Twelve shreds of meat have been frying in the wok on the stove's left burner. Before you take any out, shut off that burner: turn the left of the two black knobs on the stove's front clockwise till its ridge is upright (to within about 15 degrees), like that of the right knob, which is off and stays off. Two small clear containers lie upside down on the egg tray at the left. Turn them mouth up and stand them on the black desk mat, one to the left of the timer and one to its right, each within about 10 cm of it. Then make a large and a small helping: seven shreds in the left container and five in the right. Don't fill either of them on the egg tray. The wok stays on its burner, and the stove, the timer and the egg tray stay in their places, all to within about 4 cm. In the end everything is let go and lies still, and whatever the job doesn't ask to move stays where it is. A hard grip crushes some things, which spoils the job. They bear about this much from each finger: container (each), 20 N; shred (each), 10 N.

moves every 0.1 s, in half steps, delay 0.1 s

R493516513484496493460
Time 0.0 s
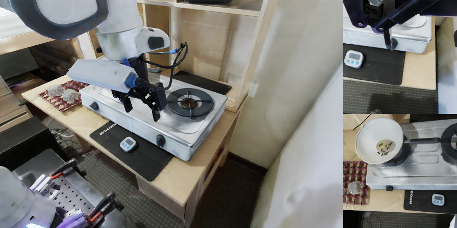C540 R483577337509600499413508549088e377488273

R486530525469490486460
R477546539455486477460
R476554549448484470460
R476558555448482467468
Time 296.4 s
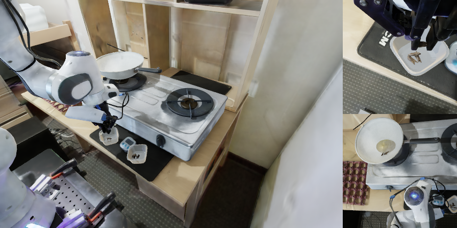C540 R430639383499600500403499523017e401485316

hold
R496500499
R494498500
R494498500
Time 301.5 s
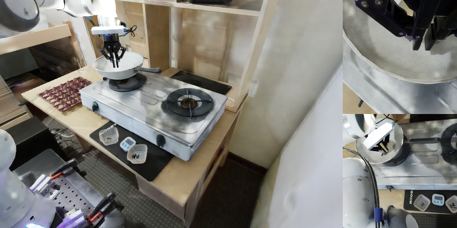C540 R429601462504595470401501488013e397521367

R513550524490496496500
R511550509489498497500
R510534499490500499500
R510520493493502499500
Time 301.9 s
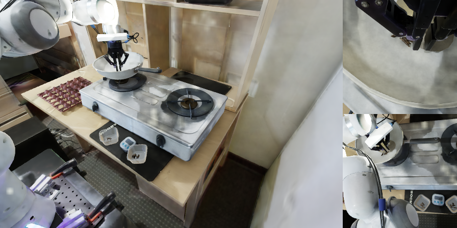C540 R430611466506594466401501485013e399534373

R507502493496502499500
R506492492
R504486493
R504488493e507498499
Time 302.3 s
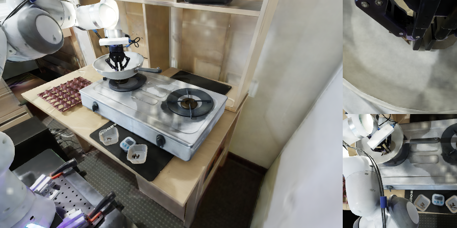C540 R430615465506593464401500485013e400537374

R504490493e506496497
R506490492
R511490492497504494500
R513490490497504494500
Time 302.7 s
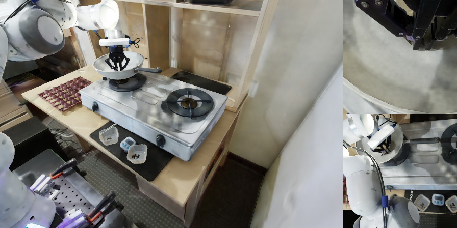C540 R430615465504593464401498485013e400537374

R513490490499502493500
R513490490499502493500
R511490492499502493500
R510486493499502493500
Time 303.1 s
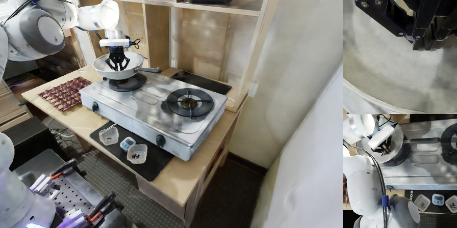C540 R430616465503593464401498485013e401537374

R511486494499502493500
R510484493499502493500
R506486494500502494500
R501488496
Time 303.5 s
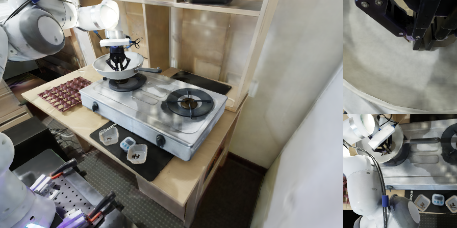C540 R431616465505593464401500484013e401537374

R499492496
R497498497
hold
R499504499
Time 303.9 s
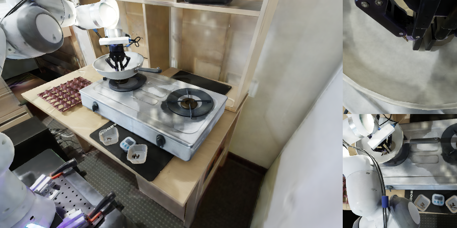C540 R431614464506593464401501485013e400535374

hold
hold
hold
hold
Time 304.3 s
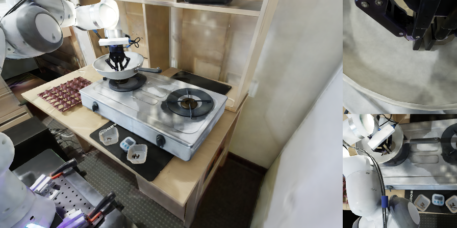C540 R431614464506593464401501486013e400535374

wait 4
R501506499
R503512497
R504516496
R504518493
R503512494
R501506496
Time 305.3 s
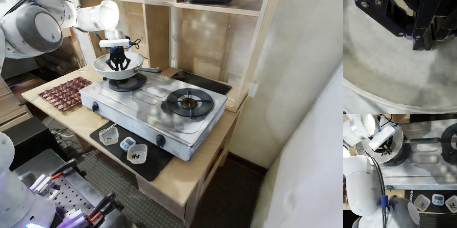C540 R431617464506593464401501486013e400535374

hold
hold
hold
R499502504501500499500
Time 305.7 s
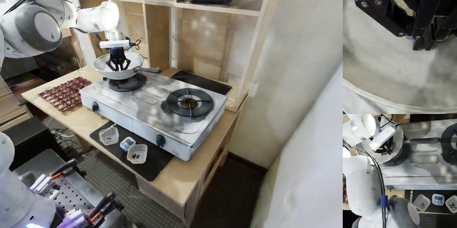C540 R431617464506593464401501486013e400534373

R499504510504500496500
R497508517506500497500
R496510518506500500500
R497508520508500503500
R498510521511502506500
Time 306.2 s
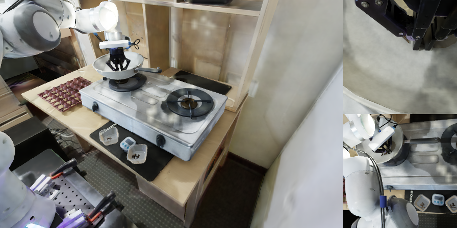C540 R431618466507594466401502485013e399534373

R497510523514502506500
R493508521517502509500
R489508523518502510500
R483508523520502511500
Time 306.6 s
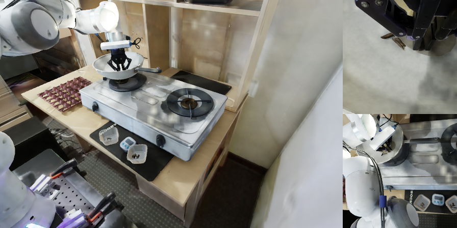C540 R433618469508596473401504485013e399532373

R479508521518502513500
R479508521518500513500
R479508521518500513500
R479508521518500513500
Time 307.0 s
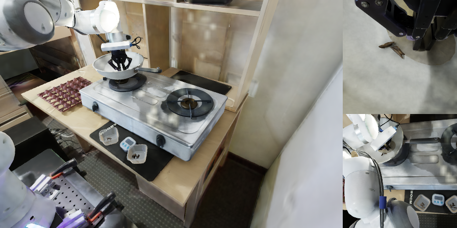C540 R432619473507598482401504486013e399528371

R480508514514498511500
R483508508508498511500
R483484506504498510500
R482462507504498510500
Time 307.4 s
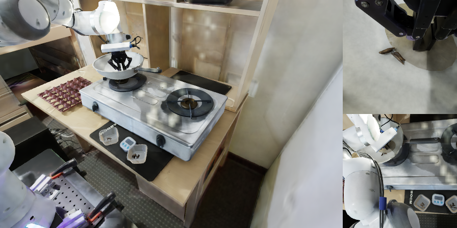C540 R432619474506599487401504487013e398525369

R483432508506498509500
R483408506507498510500
R486398500507498510500
R487398496506498511500
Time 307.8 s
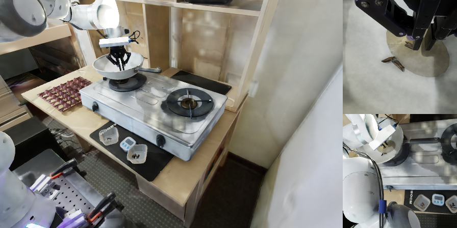C540 R431610476505599491401504487013e398521367

R489416491504496510500
R490436490501496510500
R492460491500496508500
R492476491500496508500
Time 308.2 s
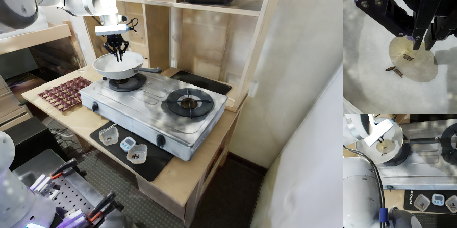C540 R431598476504600495401504488013e398516363

R493490493497496508500
R493496493497496508500
R493498493497496508500
R493500496497496508500
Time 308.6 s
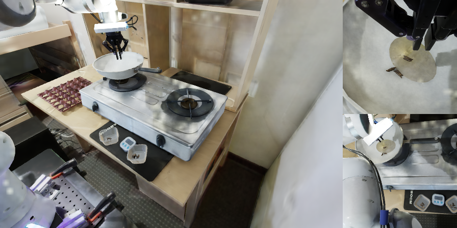C540 R431595476504600496401503488013e398515362

R493498496497496508500
R493498496497496508500
R494498497499498507500
R499496501
R500496503
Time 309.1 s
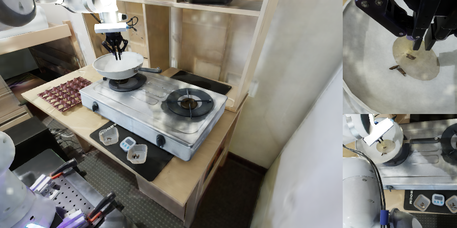C540 R430595475501600495401500487013e398515362

R501496504
R501498504
R501502504
R500504503
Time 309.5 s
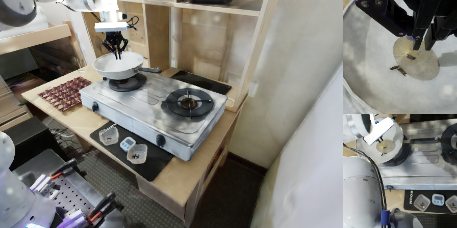C540 R430594475500600495401499486013e399515362

R500504503
R500504503
R500504503
R500504503
R500504503
R500504503
R500502503
hold
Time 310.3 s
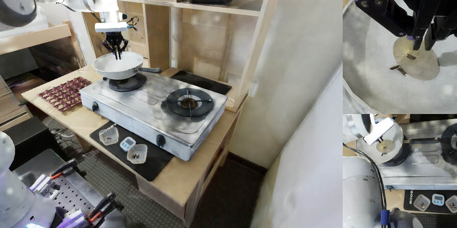C540 R430595475500600495401499486013e399515363

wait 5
R500508503500484500506
R500514503500468500506
R500520503501454501500
R504522504503448500500
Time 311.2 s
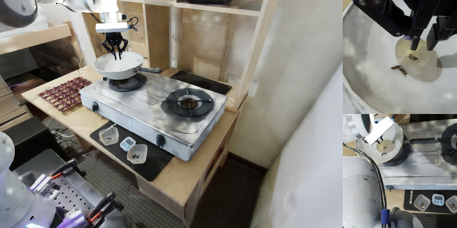C540 R429595475499600495402498479019e399515363

R507524504504444499500
R507526504504442496500
R507526501504440496500
R506526500504440496500
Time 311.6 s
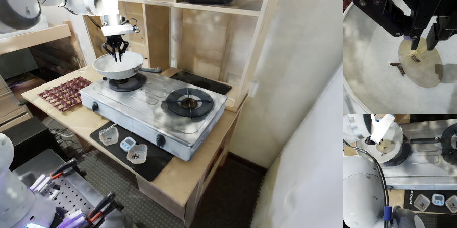C540 R429598476499600496411497454019e400516363

R504526499503440497500
R506526497503440497500
R506526497504440496500
R507528499504440496500
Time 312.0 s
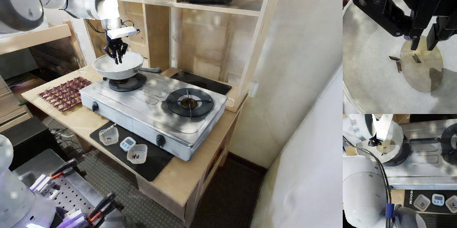C540 R428602477499600496428497431019e401517363

R504528499504440496500
R504526499503440497500
R504526499503440497500
R504526499504440496500
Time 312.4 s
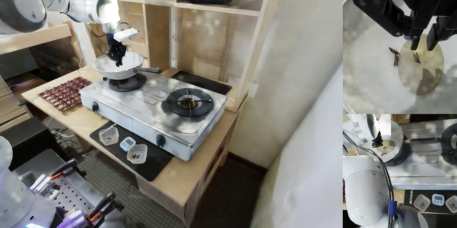C540 R428605477499600497450497413019e402517364

R504534499506442497500
R504542499506446497500
R503548497503460497500
R504552496501474496500
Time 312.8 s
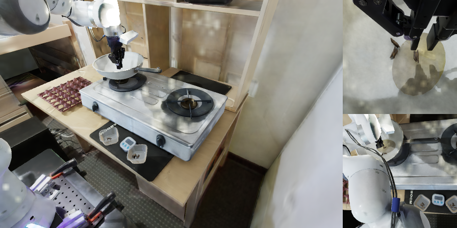C540 R428610478498600499474498403019e403518364

R504544496503484494500
R503534497503490494500
R503520497503492494500
R504510496503492494500
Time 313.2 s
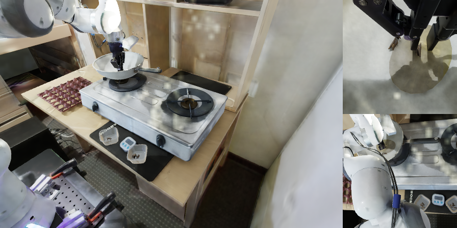C540 R428616478498600498481498402019e404519365

R504504496503494494500
R504502496503494494500
R503502494503494494500
R503502494501494496500
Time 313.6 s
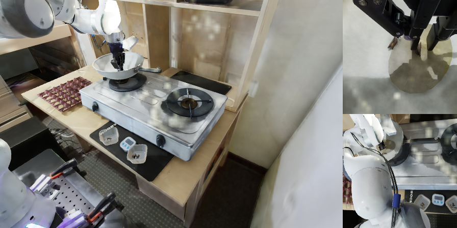C540 R428616478498600499481498402019e404520365

R501502493
R500498492
R500494494
R500492494
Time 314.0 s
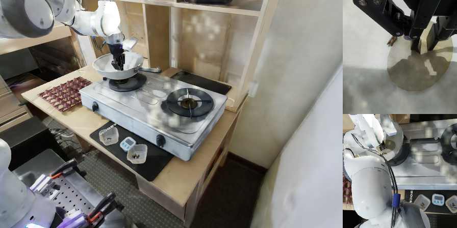C540 R429618478500600499484499401019e404519365

R499492496
R499496496
hold
hold
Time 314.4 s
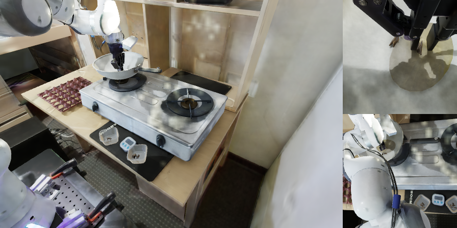C540 R429616477500600499484499401019e404518364

hold
hold
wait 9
R500500503500500500493
R501500504500500500493
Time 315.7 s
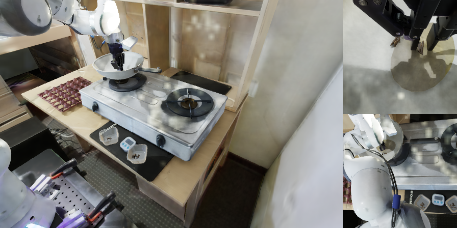C540 R429617477500600499484499401018e404518364

R501500504500500500495
hold
hold
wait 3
R501502501500500500505
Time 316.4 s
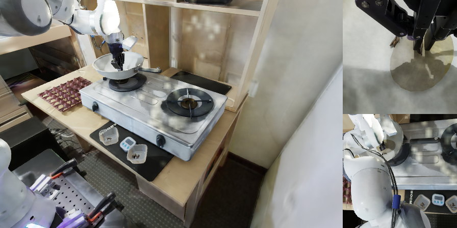C540 R429616477500600499484499401012e404518364

R501504499500500500505
R501502499
hold
hold
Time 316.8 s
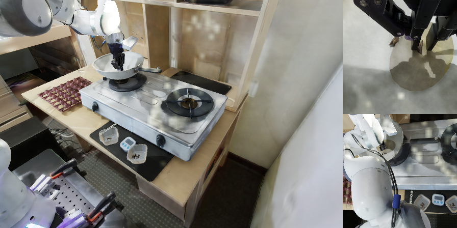C540 R429617477500600499484499401017e404518364

hold
R500506500
R499512501
R499512501
R499516501
R499518501
R499514501
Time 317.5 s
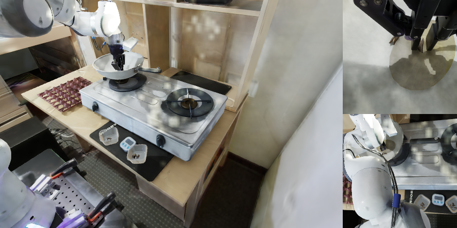C540 R429618477500600499484499401017e404519365

R499510501501500499495
R499504501501500499495
hold
hold
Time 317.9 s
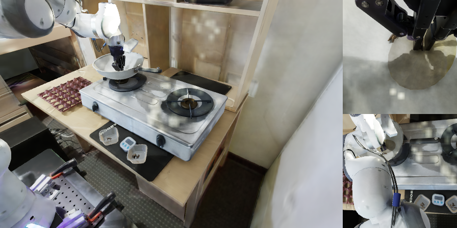C540 R429620478500600499484499401012e404520365

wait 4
R499500496
R499502496
R499500496
hold
hold
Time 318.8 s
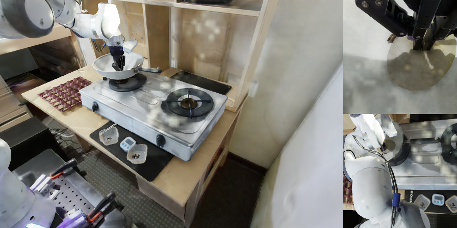C540 R429620478501600500484500401012e404520365

R500498497
R500496497
R500496497
R500496497
R500496497
R500498497
R501498499
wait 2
R501500499500502500495
R501500499500502500495
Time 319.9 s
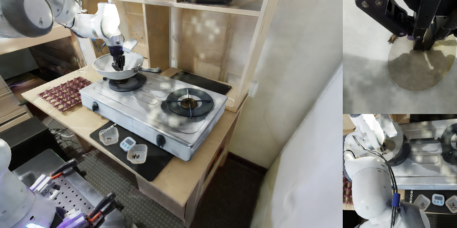C540 R429620478501600500484500401011e404519365

hold
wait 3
R499478501
R499456501
R500426500
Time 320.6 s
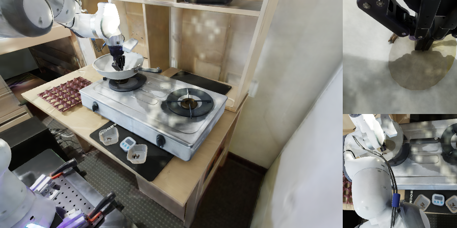C540 R429619478501600500483500401007e404519364

R499402496
R499396493
R497396494
R499416496
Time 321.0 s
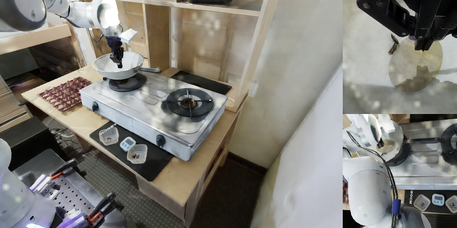C540 R429606478501600502483502401007e403515362

R500434497
R501458499493498501500
R501474499493498501500
R501488499
